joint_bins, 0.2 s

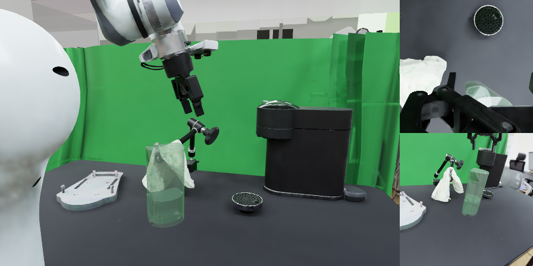R joints -9 -2 14 -129 -21 133 -114, 554 -6 290, 18 -26 -95, -75 -66 4, 83. Camera -127 -261 388, 92 33 -20, 33 -94 0

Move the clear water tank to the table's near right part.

131 123 128 120 143 126 117 254
